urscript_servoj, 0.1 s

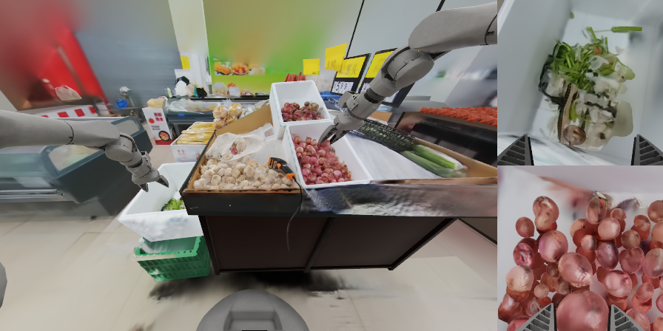R joints 93 -48 -145 -74 129 -59 -2, 668 -348 217, 51 13 -85, 14 -99 -6, 46. L joints -68 61 145 -73 -138 38 24, 625 520 -38, 38 14 -91, 35 -94 0, 90. Base. Camera 46 24 474, 84 0 -54, 0 -100 0
servoj([1.6267, -0.8395, -2.5287, -1.2894, 2.2575, -1.0280, -0.0421]) # right
rq_move(157) # right
servoj([-1.1837, 1.0570, 2.5317, -1.2666, -2.4035, 0.6639, 0.4238]) # left
rq_move(63) # left
set_base([0.000, 0.000, 0.0000])

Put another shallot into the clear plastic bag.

servoj([1.6453, -0.8364, -2.5274, -1.2840, 2.2627, -1.0495, -0.0421]) # right
rq_move(168) # right
rq_move(58) # left
set_base([0.000, 0.000, 0.0007])
